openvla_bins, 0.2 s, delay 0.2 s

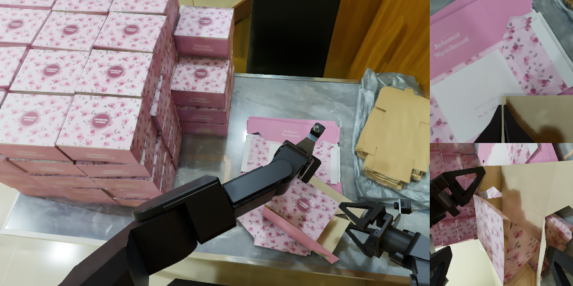R 314 179 720, -66 -31 68, 36 66 66, 99. L 232 52 826, 36 7 93, 77 54 -34, 2. Camera 834, -6 -47 -88

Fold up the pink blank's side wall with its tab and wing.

125 125 128 128 128 128 255 128 128 128 128 128 128 0
